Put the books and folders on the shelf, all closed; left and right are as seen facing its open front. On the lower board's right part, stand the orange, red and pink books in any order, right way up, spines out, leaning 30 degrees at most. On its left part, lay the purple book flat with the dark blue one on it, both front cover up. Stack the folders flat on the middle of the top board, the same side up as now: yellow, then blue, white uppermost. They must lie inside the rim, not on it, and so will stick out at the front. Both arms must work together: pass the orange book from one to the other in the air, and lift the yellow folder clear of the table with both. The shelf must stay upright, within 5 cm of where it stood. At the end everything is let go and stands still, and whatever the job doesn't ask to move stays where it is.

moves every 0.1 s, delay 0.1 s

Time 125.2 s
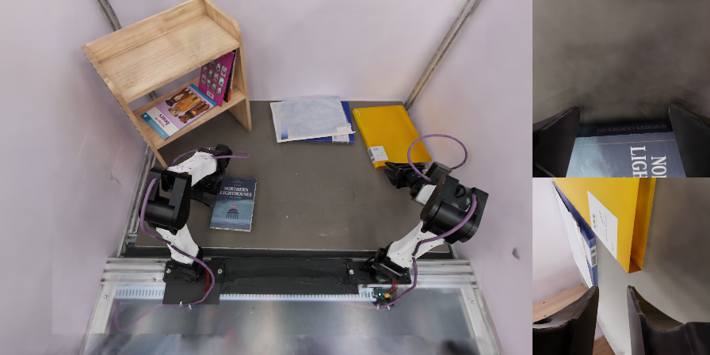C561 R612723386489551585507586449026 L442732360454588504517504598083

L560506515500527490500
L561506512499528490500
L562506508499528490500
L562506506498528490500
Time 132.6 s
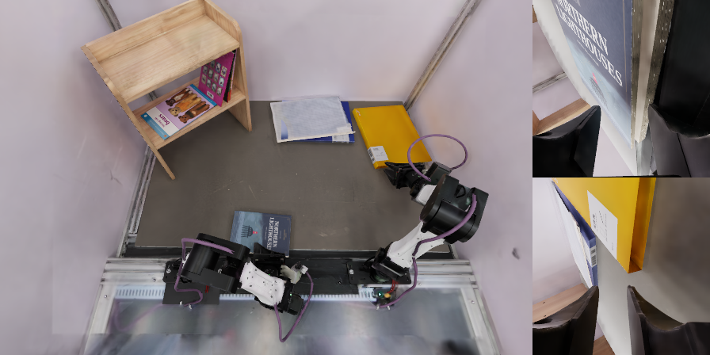C561 R612723386489551585507586449026 L489730308498555584494583445043

L508508510497499494500
L508507508496499493500
L508507505496499493495
L507508504496498493495
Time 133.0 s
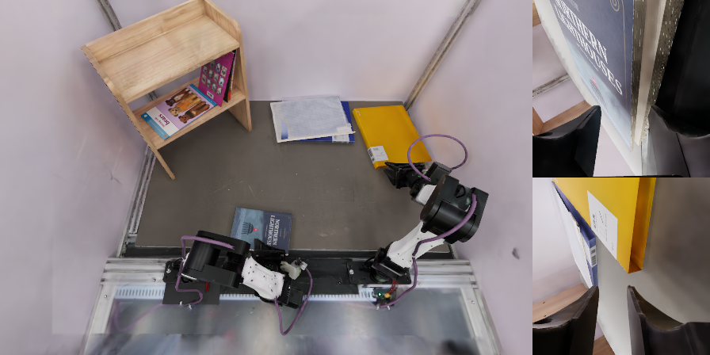C561 R612723386489551585507586449026 L489731312498554584492584446043

L507510501496498494482
L506511501497498494485
L506510500498498494481
L507508501500498494488
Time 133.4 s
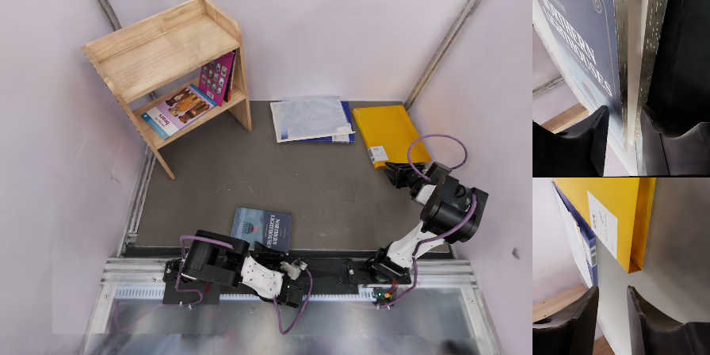C561 R612723386489551585507586449026 L489733311499557582493582443027

L506506501500498494488
L506505502500498495488
L506501502500498494490
L506497502499498494490
L507493501503498494490
L507489501507498494490
L507482501513498494490
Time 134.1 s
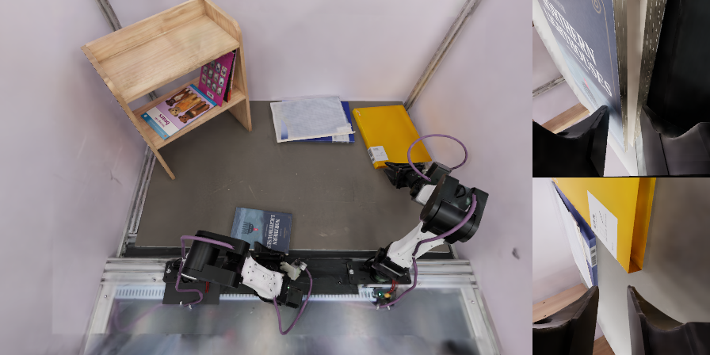C561 R612723386489551585507586449026 L489733311499556583493582444027

L507474501519498494490
L507464501522499494490
L506455502523500494482
L506446502523500495477
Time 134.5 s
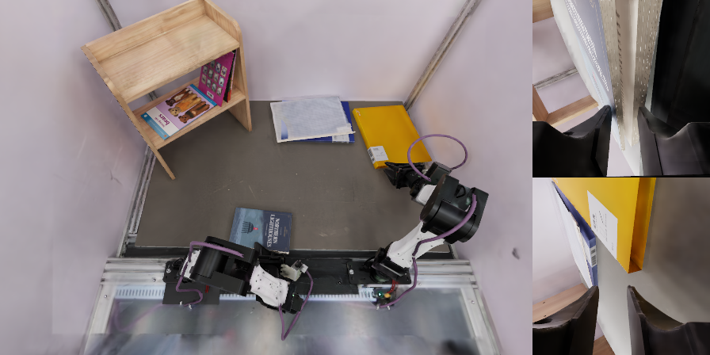C561 R612723386489551585507586449026 L489729310498544590495590456021

L505440502522500496480
L502443513515500502482
L498447526509500508484
L494445540505500514484
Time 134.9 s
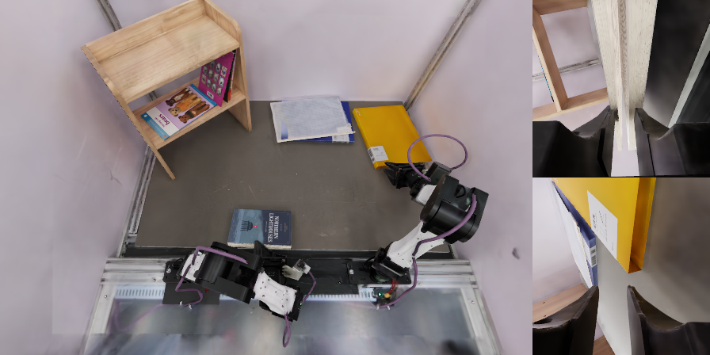C561 R612723386489551585507586449026 L490719310498531595499595469016

L493440549502500517484
L490437553502502519490
L490440552503504520490
L491443551504504518490
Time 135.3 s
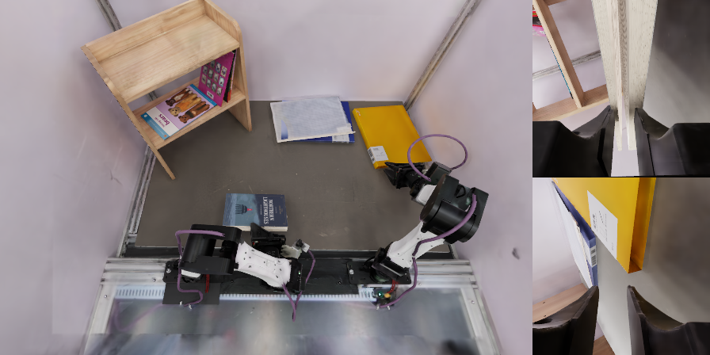C561 R612723386489551585507586449026 L486706323488533594490594466016

L492444550506504517490
L491443550508502514490
L490440549510501512490
L488438549512498509490
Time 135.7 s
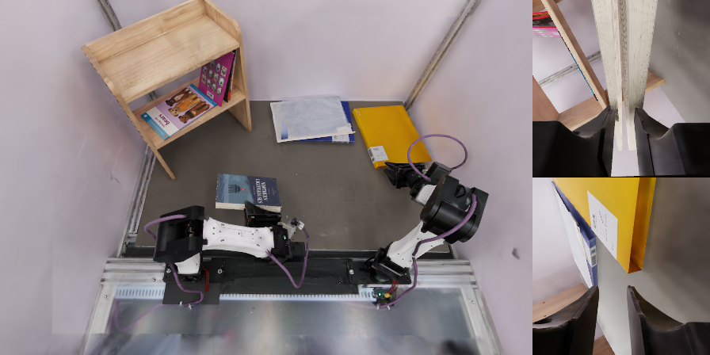C561 R612723386489551585507586449026 L482695337482535592479590462016

L486436548514496507490
L482434547516493504490
L480432545517491502490
L476431543519488498490
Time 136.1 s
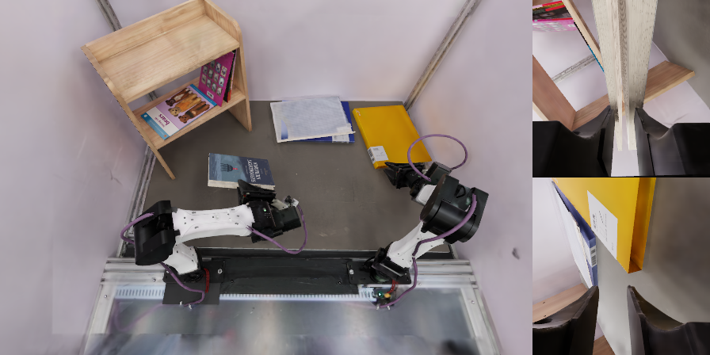C561 R612723386489551585507586449026 L476684350476533591474588461016

L474430542521486496490
L471432540523483492490
L469434537525481489490
L465439534526479486490
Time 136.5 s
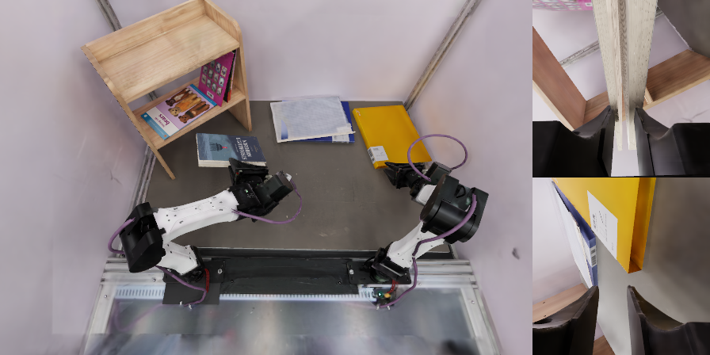C561 R612723386489551585507586449026 L470673364467525591476591466016

L463443531528478482490
L461450531528477482490
L460457531528477482490
L460467535526480485490
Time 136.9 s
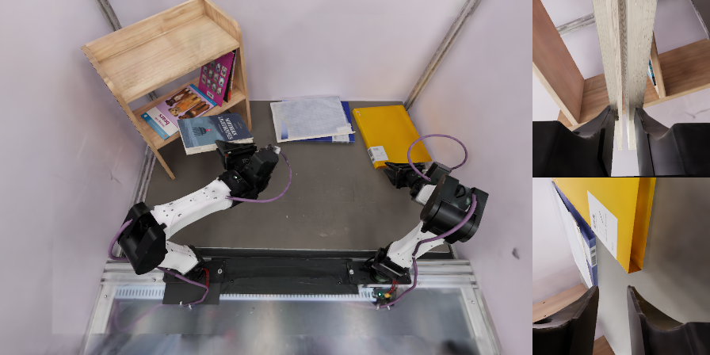C561 R612723386489551585507586449026 L459665374452515586487596476016

L461472538524483487490
L462474540523488490490
L464477540522492492490
L471476537521498494490
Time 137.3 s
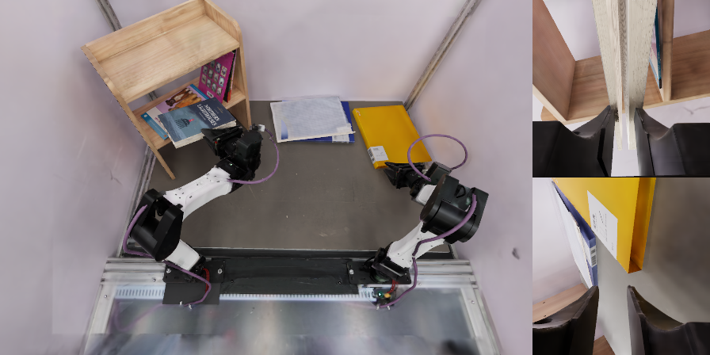C561 R612723386489551585507586449026 L447665386436507577492598484016

L477475534520501495490
L484473526520504495490
L489471520519505495490
L494469513518505494490
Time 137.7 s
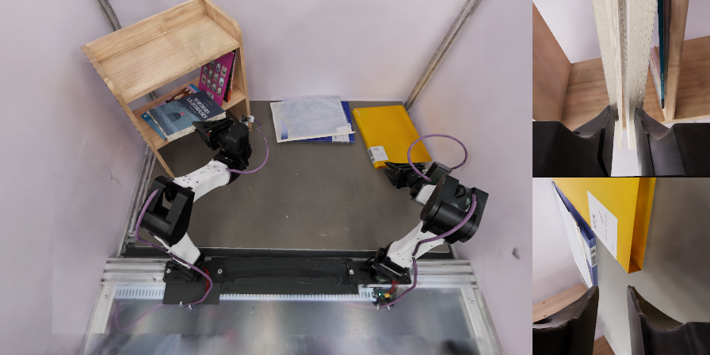C561 R612723386489551585507586449026 L439668395433504574490599486016

L497469508518505494490
L499470506517504494490
L499471505517504494490
L498473505516504494490
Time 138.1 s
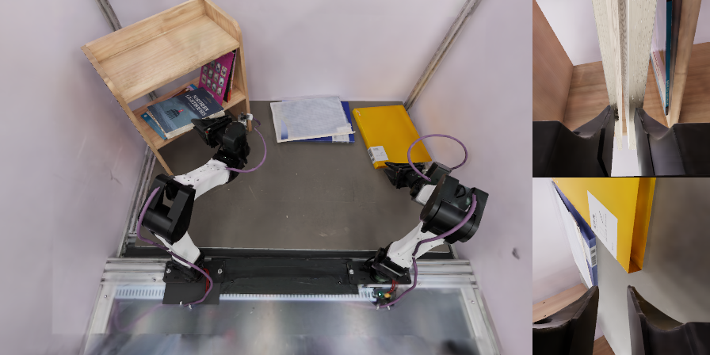C561 R612723386489551585507586449026 L439667396433502574490599488016

L498473504515504493490
L498475503515503493490
L499476502514503494490
L499477500513502494490
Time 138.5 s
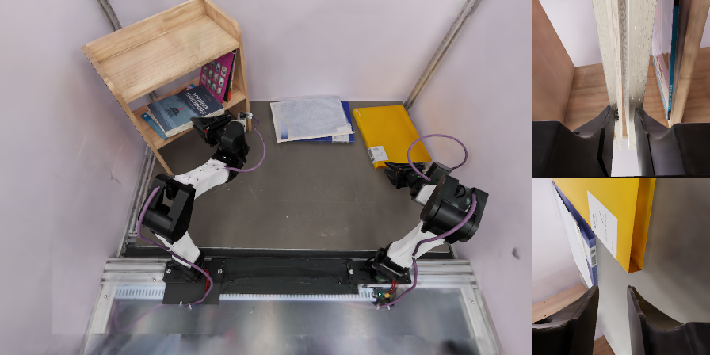C561 R612723386489551585507586449026 L438666397435500576490599491016

L499479499511501495490
L499482498509500496490
L499485498507500496490
L499488498505500497490
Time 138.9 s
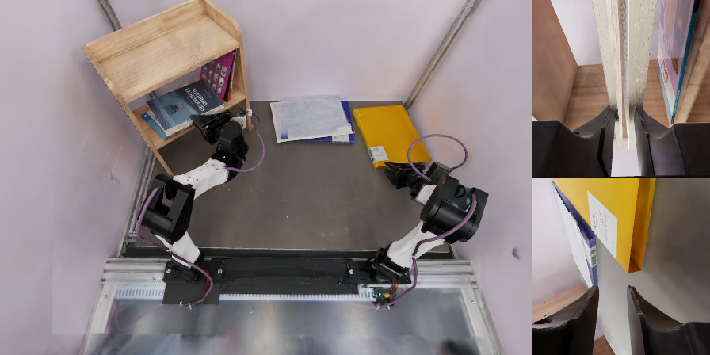C561 R612723386489551585507586449026 L438663397436497576493600498016

L500493499503500498490
L500498500
L500502501
L501504502
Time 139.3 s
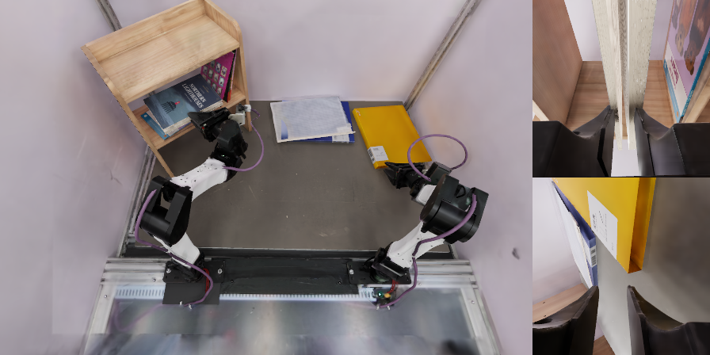C561 R612723386489551585507586449026 L438659397435495576496600503016

L501504501
L500504501
L501505501
L501504501
L501504501
L501504501
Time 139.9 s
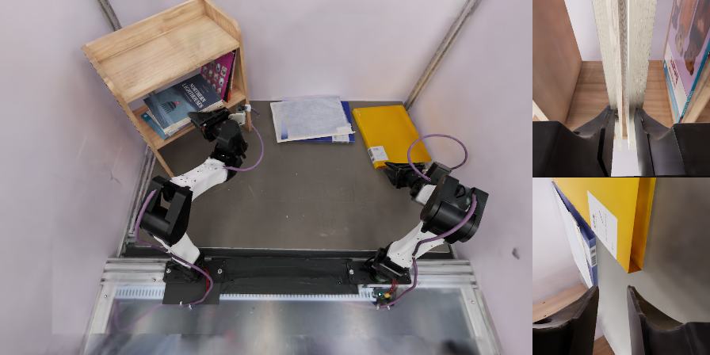C561 R612723386489551585507586449026 L438659397435495576496600504016

L500504501
L500503501
L500503501
L500503501
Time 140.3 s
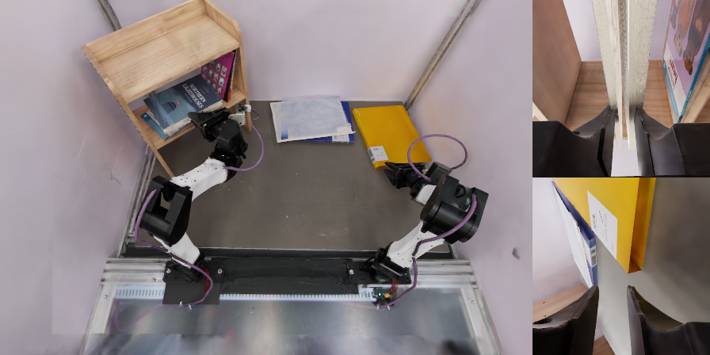C561 R612723386489551585507586449026 L438660397435495576496600503016

L500502501
L500502501
R505505502502499500500 L492507504
R510510504504499501500 L483512506
R510513506507499501500 L473521514
R505509508510498501500 L468529519
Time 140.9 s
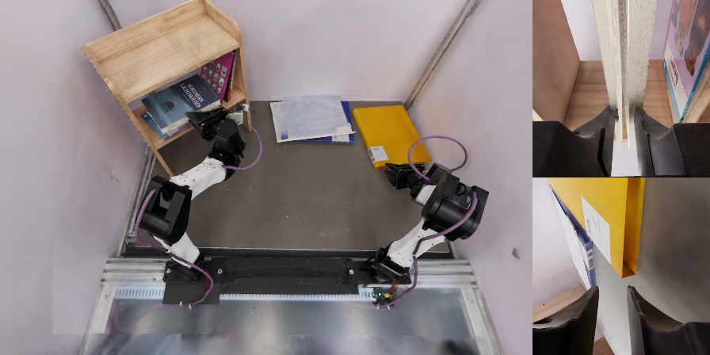C561 R613725386489552585506586449026 L436660397435495576496600503016

R499500512512497500500 L474536521497502500490
R496494514511497500500 L482538520496504498490
R496492517509498500500 L493532514497505497490
R496492518507498500500 L498526509497505497490
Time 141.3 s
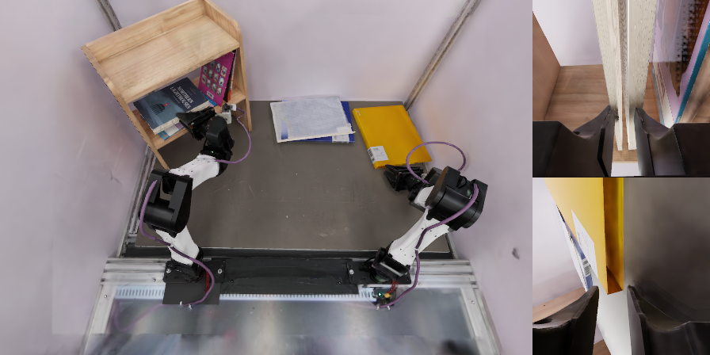C561 R616730388489547587505588453026 L425668404433498574496600500016

R494492521505498500500 L500518505495503495516
R495492524504498500500 L499513502492502493516
R498491526504499500500 L498506502485501488529
R500492525504500500500 L496498502480500483516
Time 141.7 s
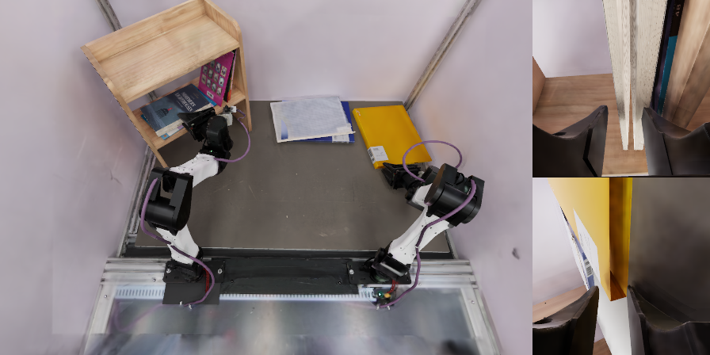C561 R614731391487545588506589455026 L425673407435505576501600495033

R501495519503501500490 L495496499474500477510
R502497514503501499490 L493505494467500474500
R503499510503501499477 L496521486463500475500
R504499508504501499483 L500533480460501477500
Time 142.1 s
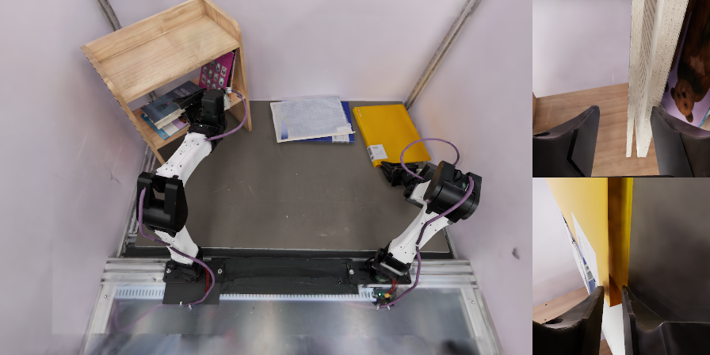C561 R613732394486546588505589455016 L424664412439523576518597486046

R503500506503501499490 L508541473465500484500
R502501504501501499495 L513544466472500492500
R501497504500501499495 L520537457482499500500
R501493504501501500495 L524522456492499506500
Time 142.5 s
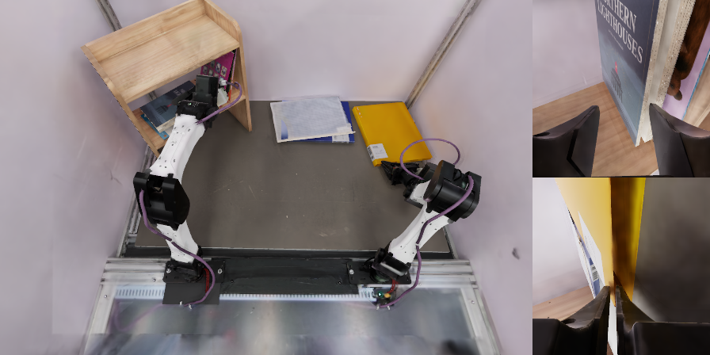C561 R613730395486542590505591458005 L424666409448552568537585464046

R501485504502501502495 L534521465493505504500
R501478504503501503495 L536519476493510502500
R500463503505501508495 L549523490492518497500
R500448501506501512495 L564534494488525494500
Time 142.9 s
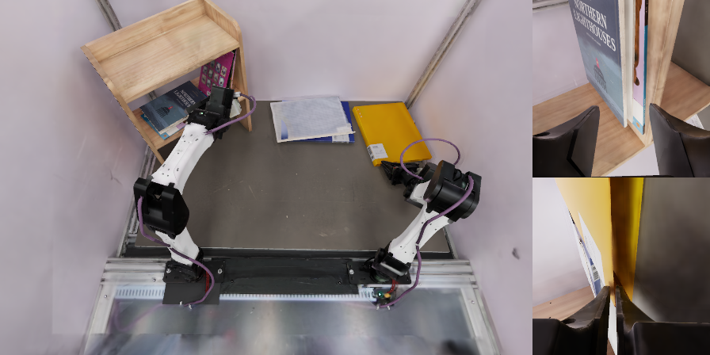C561 R613730395486542590503591458005 L436669402454554571534584458046

R496434497507500517495 L582540495486533492500
R492426491508499520495 L590541495486537491500
R485432479506496522496 L592543495486539491500
R478441467503493522497 L592546495487540492500
